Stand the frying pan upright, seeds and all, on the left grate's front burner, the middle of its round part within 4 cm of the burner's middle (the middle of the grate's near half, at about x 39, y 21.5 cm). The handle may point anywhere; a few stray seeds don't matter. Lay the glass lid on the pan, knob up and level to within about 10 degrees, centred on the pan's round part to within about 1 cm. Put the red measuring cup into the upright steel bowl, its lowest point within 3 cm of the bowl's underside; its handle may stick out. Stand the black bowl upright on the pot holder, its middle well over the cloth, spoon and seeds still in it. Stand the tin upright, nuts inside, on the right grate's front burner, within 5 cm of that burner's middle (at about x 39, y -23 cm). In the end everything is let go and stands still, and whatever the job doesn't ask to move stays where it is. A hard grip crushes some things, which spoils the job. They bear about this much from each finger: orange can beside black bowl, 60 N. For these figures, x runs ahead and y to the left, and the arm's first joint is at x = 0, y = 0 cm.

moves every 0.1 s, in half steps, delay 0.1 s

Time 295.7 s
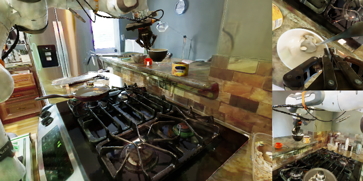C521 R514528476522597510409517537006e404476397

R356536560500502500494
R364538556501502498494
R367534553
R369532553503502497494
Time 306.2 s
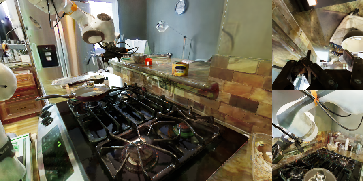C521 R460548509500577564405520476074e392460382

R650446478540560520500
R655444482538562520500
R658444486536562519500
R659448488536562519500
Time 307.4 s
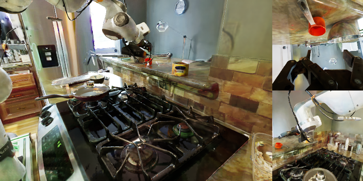C521 R511527503533547581411489543074e404465385

R520514498500512500500
R516514497500512500500
R514514496498510499500
R515514495498510499500
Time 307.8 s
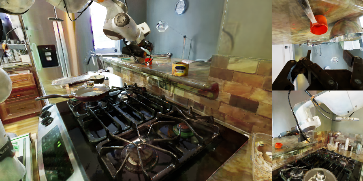C521 R513527503535547581412488545074e404466386

R512512496498508499500
R509508499
R506504500
hold
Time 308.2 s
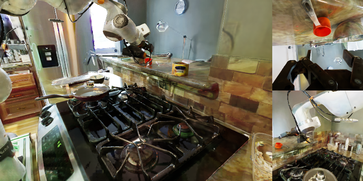C521 R514529503538547579413488548074e404467387

hold
hold
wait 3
R501518504500494500500
R502534511500488500500
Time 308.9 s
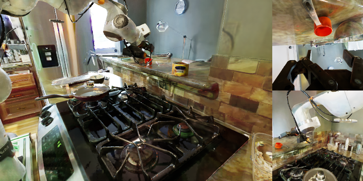C521 R515529503539547579414488549074e405467388

R507564522500480500500
R514584532501472498500
R518586538499476497500
R519580543499484496500
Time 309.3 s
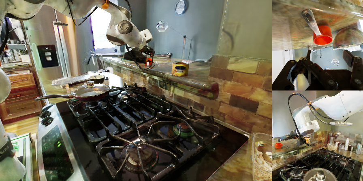C521 R515537505532548582411486543074e407470390

R513558541500488494500
R505538540502490494500
R500516530502492494500e500530525
R502500520502492494500e497518516
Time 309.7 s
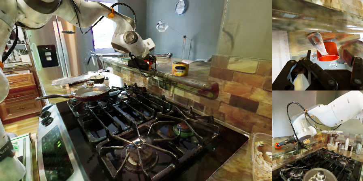C521 R517548509530549582410486541074e411477395

R500492511502492494500
R499490508500492494500
R495490507500492494500
R494492506500492494500
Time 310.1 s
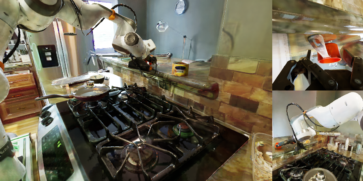C521 R518548510530548583410486540074e411479397

R494494504499494496500
R495498502
R498500499498498499460
R498502499500500500460
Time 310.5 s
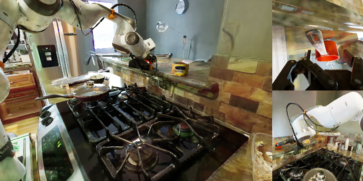C521 R518547511528547584408488538072e410479397

R501502498500500500460
R501502498500500500460
R501502498500500500460
R501502498500500500460
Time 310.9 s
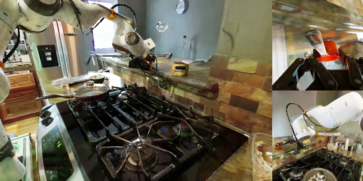C521 R518547511528547584408488538052e410479397

R501502498500500500460
R501502498500500500460
R501480498
R501460498
R495422502488502504490
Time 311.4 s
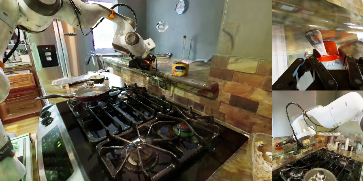C521 R518547511528547584408489538052e410479397

R487386506476504507490
R471372522466510511490
R460374537462514512490
R443416559459514513490
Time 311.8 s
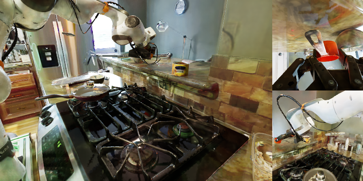C521 R517533513528558577408492539052e407477397

R436458575459516513490
R441498583461516509490
R450524588462518506490
R469536576468518501490
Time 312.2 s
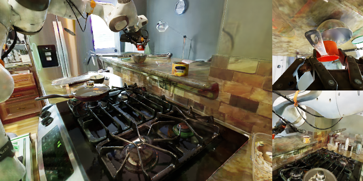C521 R504525523524574563410493542052e402480400

R484536562473516499490
R504532537480514497490
R521524518484512498490
R531508502490512499490
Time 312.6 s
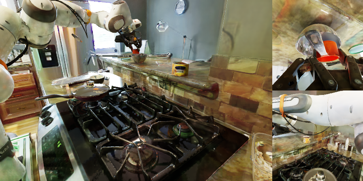C521 R496532532525582552411498546052e404491407

R533494497496510499490
R529482495499510497490
R523478495501510498490
R520478497501510498490
